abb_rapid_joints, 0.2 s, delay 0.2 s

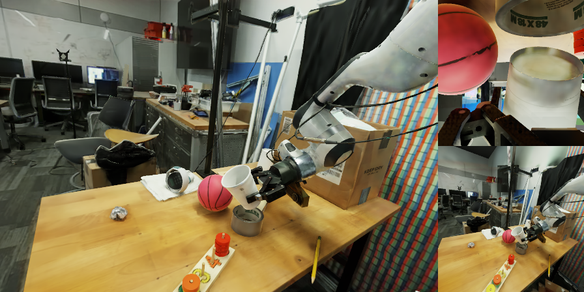R joints -15 18 -1 -128 76 108 -145, 541 68 118, 23 89 -40, -97 26 0, 74. Camera 131 433 418, 80 -53 -30, -52 -85 10
MoveAbsJ [-15.0,18.1,-1.5,-128.4,75.6,108.4,-145.0], vmax, fine, tool0;
g_MoveTo 74.3;

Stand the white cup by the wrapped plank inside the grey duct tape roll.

MoveAbsJ [-17.6,25.1,-1.1,-126.6,79.9,101.8,-152.0], vmax, fine, tool0;
g_MoveTo 73.6;
